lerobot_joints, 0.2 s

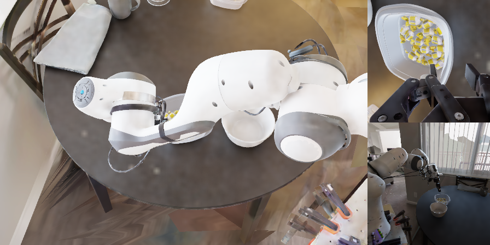R joints 23 66 6 -57 -33 105 66, 681 212 92, -2 -50 -87, 42 78 -46, 46. Camera 163 580 1082, 38 -37 -85, -69 -72 0
{"j1.pos": 22.7, "j2.pos": 65.7, "j3.pos": 6.0, "j4.pos": -57.2, "j5.pos": -33.0, "j6.pos": 105.3, "j7.pos": 66.0, "grip.pos": 53}

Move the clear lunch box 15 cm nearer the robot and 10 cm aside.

{"j1.pos": 22.3, "j2.pos": 66.3, "j3.pos": 5.1, "j4.pos": -59.6, "j5.pos": -33.7, "j6.pos": 109.7, "j7.pos": 67.7, "grip.pos": 53}
